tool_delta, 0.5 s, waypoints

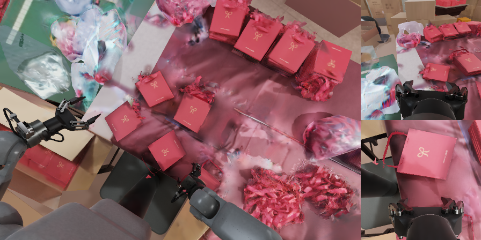R 25 940 -155, -19 97 17, 67 0 74, 89. L -335 733 121, 60 59 55, 67 2 -74, 89. Camera 951, 0 100 9, 100 0 0

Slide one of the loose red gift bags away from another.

R452491487503497480500 L500501500500500500500
